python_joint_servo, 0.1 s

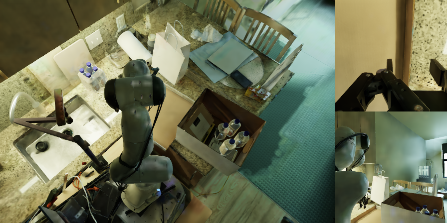R joints 43 28 3 -125 -3 153 43, 386 392 247, -1 -2 -100, -10 100 -1, 57. Camera -88 -205 1489, 35 30 -89, 66 -75 1
arm.servo_j([0.746, 0.483, 0.047, -2.189, -0.056, 2.662, 0.754])
arm.gripper.move(0.057)

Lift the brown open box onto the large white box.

arm.servo_j([0.762, 0.672, 0.028, -2.114, -0.064, 2.794, 0.762])
arm.gripper.move(0.037)
